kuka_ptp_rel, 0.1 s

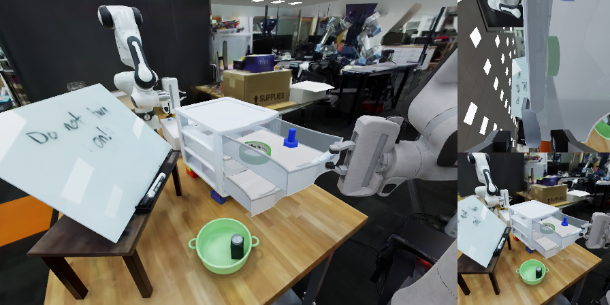R joints -19 -7 -35 -172 75 91 -31, 280 -28 286, 63 78 0, 0 0 -100, 32. Camera 74 387 536, 74 -45 -50, -54 -84 -3

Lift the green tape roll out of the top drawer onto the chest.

PTP_REL {A1 -1.85, A2 -0.50, A3 -1.50, A4 0.65, A5 -3.38, A6 -0.62, A7 0.91}
GRIP(33.5)
